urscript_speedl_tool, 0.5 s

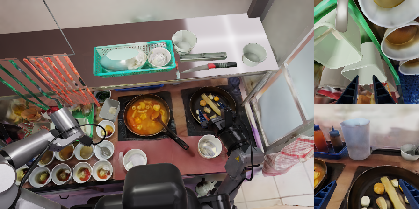R 229 941 408, -35 31 88, 93 5 36, 101. L -441 967 304, -39 90 20, -39 4 -92, 21. Camera 1089, -2 91 41, 100 2 0

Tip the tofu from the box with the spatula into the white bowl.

speedl(in_tool([0.000, 0.000, 0.000, 0.00, 0.00, 0.00]), a=5) # right
rq_move(0) # right
speedl(in_tool([0.055, -0.070, -0.009, 0.35, 0.00, 1.15]), a=5) # left
rq_move(200) # left
